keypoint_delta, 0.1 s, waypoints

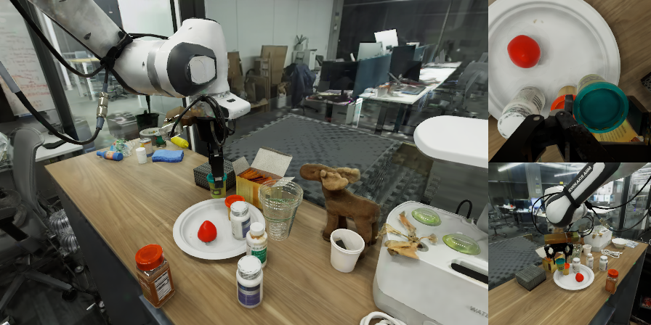R -72 316 541, 2 100 -1, -17 2 98, 50. Camera 423, -1 45 89, 100 2 0

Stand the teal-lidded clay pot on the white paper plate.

R493497489488500542504498463
